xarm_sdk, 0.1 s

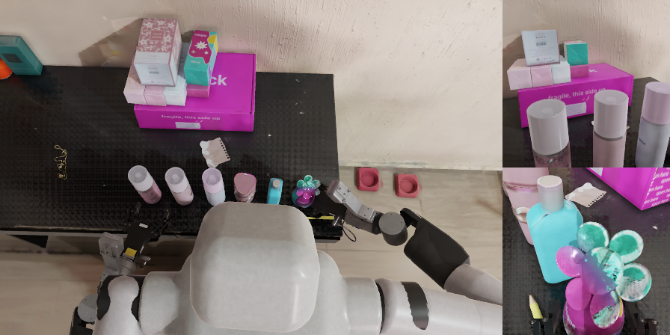R 306 -134 38, 44 76 -47, 87 -50 0, 70. L 228 267 117, 93 -28 -24, -29 -96 0, 70. Camera -32 26 1107, 37 -1 -93, 2 -100 2
right.set_servo_cartesian([305.8, -134.2, 38.2, 179.6, -62.0, 60.4])
right.set_gripper_position(842)
left.set_servo_cartesian([228.4, 267.1, 117.3, 179.9, -75.8, -16.7])
left.set_gripper_position(841)

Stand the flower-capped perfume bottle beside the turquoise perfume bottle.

right.set_servo_cartesian([303.0, -138.9, 42.2, 179.6, -62.2, 60.5])
right.set_gripper_position(849)
left.set_servo_cartesian([228.3, 267.1, 117.2, 180.1, -75.9, -16.9])
left.set_gripper_position(846)
